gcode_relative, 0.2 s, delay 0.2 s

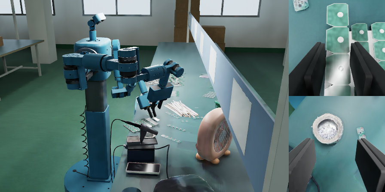R 430 -260 239, -22 26 -94, 76 64 1, 38. L 393 28 56, 39 -46 -80, -76 -65 0, 23. Camera 522 -1774 862, -10 93 -34, 99 11 0

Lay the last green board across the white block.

T1 G91 G1 X0.0 Y0.0 Z0.0 A0.0 B0.0 C0.0 S37.8
T2 G91 G1 X-1.0 Y1.0 Z-1.6 A0.4 B0.4 C0.0 S17.5
